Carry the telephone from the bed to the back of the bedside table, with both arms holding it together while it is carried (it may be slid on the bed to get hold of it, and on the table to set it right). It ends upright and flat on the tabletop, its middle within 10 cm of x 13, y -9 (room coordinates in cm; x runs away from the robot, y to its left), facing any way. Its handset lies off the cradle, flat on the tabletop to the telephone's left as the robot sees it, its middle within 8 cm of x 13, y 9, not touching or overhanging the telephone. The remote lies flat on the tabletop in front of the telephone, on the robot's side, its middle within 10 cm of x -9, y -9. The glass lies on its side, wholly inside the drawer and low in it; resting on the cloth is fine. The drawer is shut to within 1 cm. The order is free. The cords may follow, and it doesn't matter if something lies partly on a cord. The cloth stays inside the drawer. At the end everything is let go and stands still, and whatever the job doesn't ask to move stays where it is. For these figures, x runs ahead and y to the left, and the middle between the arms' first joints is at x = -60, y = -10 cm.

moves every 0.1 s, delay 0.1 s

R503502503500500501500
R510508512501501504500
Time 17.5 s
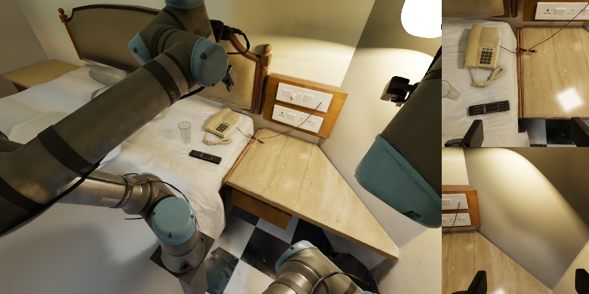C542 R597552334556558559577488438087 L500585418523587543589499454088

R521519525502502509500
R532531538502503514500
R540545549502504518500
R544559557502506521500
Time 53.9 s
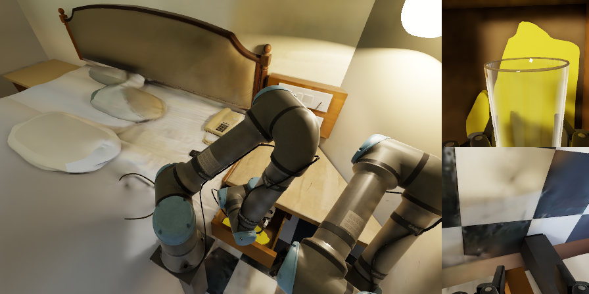C542 R558762334436577492472467410054 L536746378500600500450500413061

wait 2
L500501500
L500502500
L501505500
L501507501
L501510501
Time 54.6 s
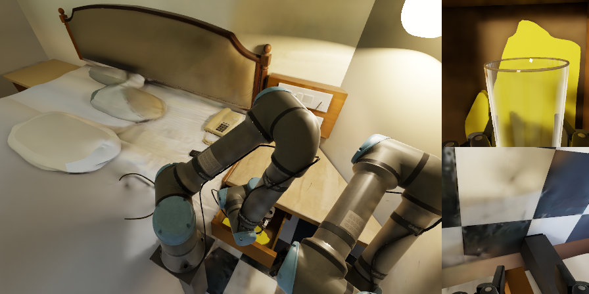C542 R558762334436577492472467410054 L536747378500600500450500413061

L501510501
L501507500
L500505501
L500505501
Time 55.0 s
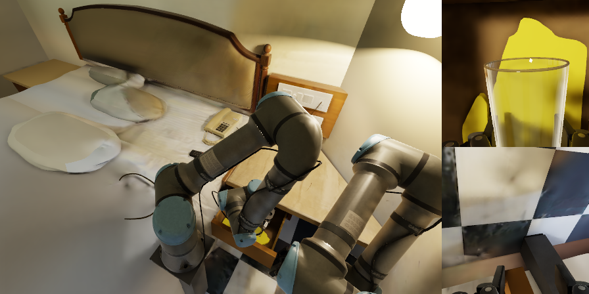C542 R558762334436577492472467410054 L536750379500600500450500413061

L500505501500500500521
L501503500500500500521
L501501500500500500521
L501501500500500500514
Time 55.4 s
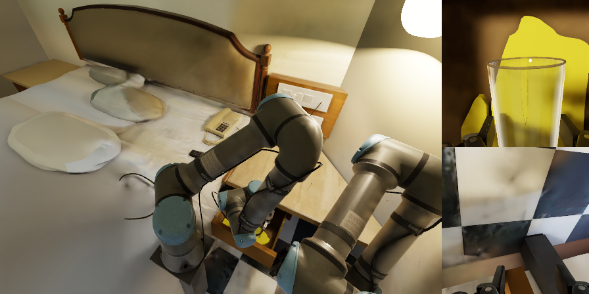C542 R558762334436577492472467410054 L536752379500600500450500413080

L500498500
L500496499
L500491499
L500488499
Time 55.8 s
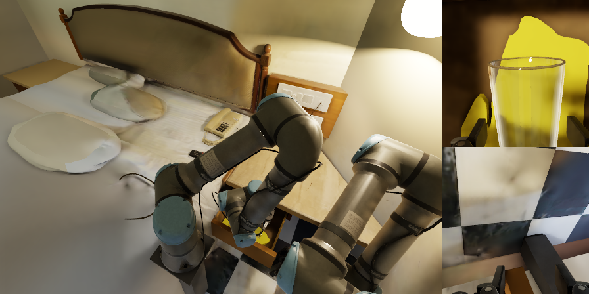C542 R558762334436577492472467410054 L536751379500600500450500413081

L500486499
L500486499
L500487499
L500489500
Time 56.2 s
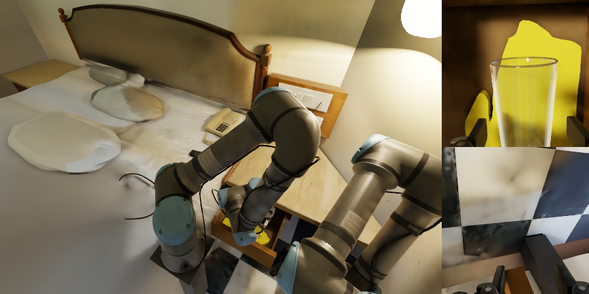C542 R558762334436577492472467410054 L536746378500600500450500413081

L500494500
L500497500
hold
hold
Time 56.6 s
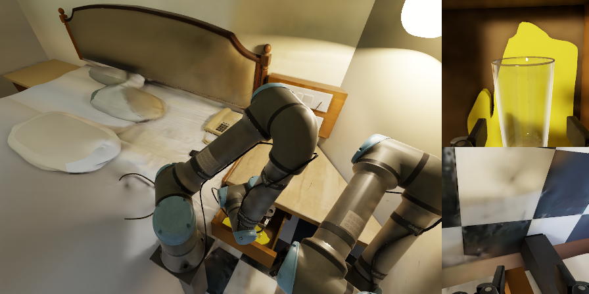C542 R558762334436577492472467410054 L536744378500600500450500413081

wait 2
L501497501
L502492503500501500500
L502483507501502501500
L502473511
L500464514501502501500
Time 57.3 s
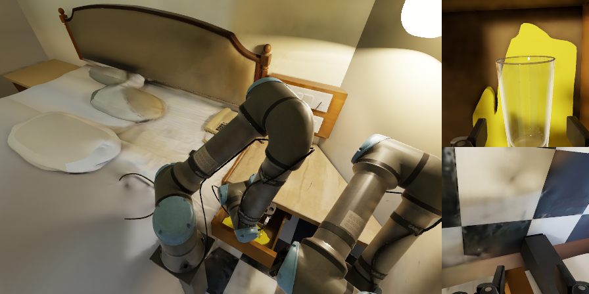C542 R558762334436577492472467410054 L537739380499600501449500414081

L498457516501503501500
L494451517501504501500
L489447517502504501500
L483444516502504501500
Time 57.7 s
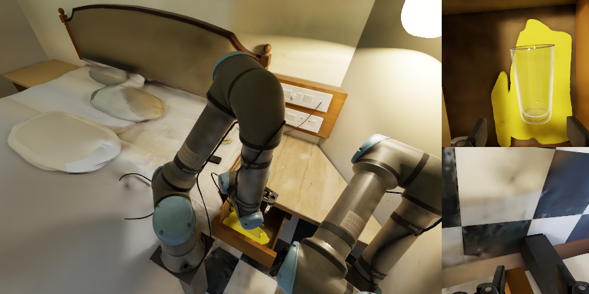C542 R558762334436577492472467410054 L535722386498600502445500416081

L477443515502504502500
L472444513501504502500
L468447509501504502500
L465451506501504501500
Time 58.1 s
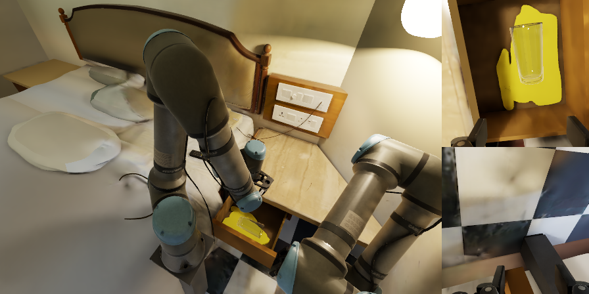C542 R558762334436577492472467410054 L527704391496600504442500419081

L463456503501504501500
L463462501501504501500
L466469499501503502500
L471476498501503502500
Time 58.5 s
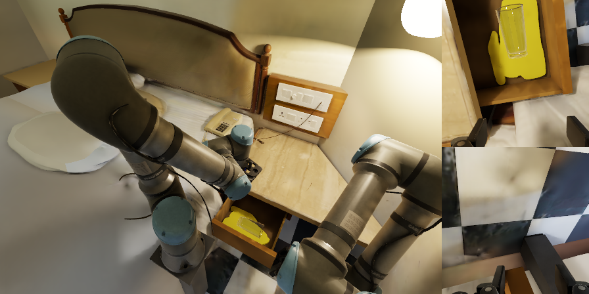C542 R558762334436577492472467410054 L513688392495600505438501422081

L478483498
L486490498
L494496499
L498499500
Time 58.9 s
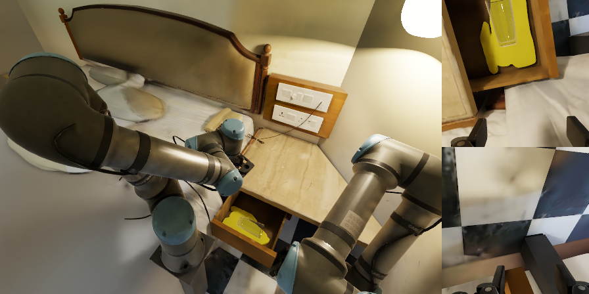C542 R558762334436577492472467410054 L506682391494600506436500423081

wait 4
R501500502
R502500505501500500500
R505500510502502499500
R508499514504503498500
